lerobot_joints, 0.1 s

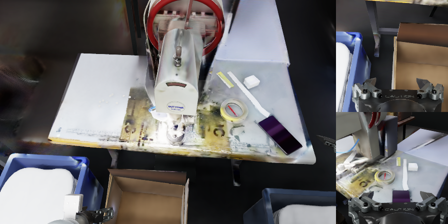R joints -128 28 104 113 64 -34 -35, 422 -436 231, 76 34 -55, 40 -92 0, 101. L joints 114 3 -45 -128 -100 19 -33, 348 303 -33, 44 -10 -89, -16 -99 3, 89. Camera 120 89 860, 56 -7 -83, -13 -99 0
{"right_j1.pos": -127.7, "right_j2.pos": 28.5, "right_j3.pos": 103.7, "right_j4.pos": 113.5, "right_j5.pos": 64.1, "right_j6.pos": -33.7, "right_j7.pos": -35.0, "right_grip.pos": 100, "left_j1.pos": 114.0, "left_j2.pos": 3.1, "left_j3.pos": -44.7, "left_j4.pos": -127.6, "left_j5.pos": -100.1, "left_j6.pos": 18.7, "left_j7.pos": -32.9, "left_grip.pos": 88}

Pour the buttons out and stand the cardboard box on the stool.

{"done": true}
